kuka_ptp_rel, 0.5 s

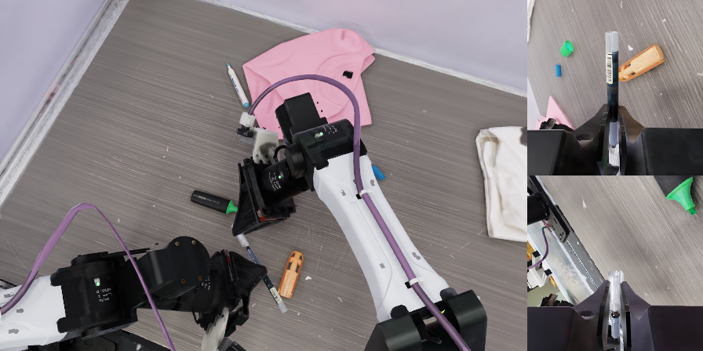R joints 39 136 121 -67 -45 4, 276 74 93, -38 61 -69, 45 -53 -72, 11. L joints -51 71 35 -4 18 75, 209 18 108, 23 -77 -60, -62 36 -70, 9. Camera 148 -16 740, 32 12 -94, 34 -94 -1

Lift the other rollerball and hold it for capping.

R: PTP_REL {A1 -0.17, A2 0.08, A3 0.07, A4 -3.18, A5 -0.29, A6 -0.27}
R: GRIP(0.0)
L: PTP_REL {A1 5.08, A2 -0.51, A3 -0.89, A4 -0.63, A5 1.45, A6 3.33}
L: GRIP(0.0)
